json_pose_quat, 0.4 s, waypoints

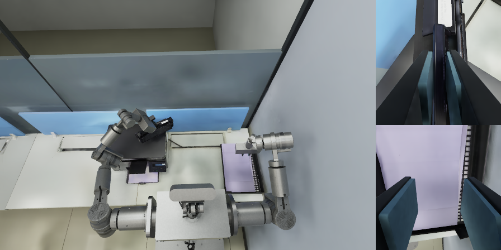R 410 -394 222, 9 -14 -99, -6 -99 14, 33. L 561 211 386, 28 -44 -85, -84 -55 1, 9. Camera -103 21 1447, 53 -2 -85, -3 -100 0
{"right": {"position": [0.410, -0.394, 0.222], "rotation": [0.071, 0.996, -0.026, 0.047], "gripper": 0.033}, "left": {"position": [0.561, 0.211, 0.386], "rotation": [0.134, 0.848, -0.456, 0.235], "gripper": 0.009}}

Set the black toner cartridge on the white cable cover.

{"right": {"rotation": [0.071, 0.996, -0.027, 0.048], "gripper": 0.034}, "left": {"position": [0.528, 0.051, 0.420], "rotation": [0.104, 0.855, -0.426, 0.275], "gripper": 0.000}}
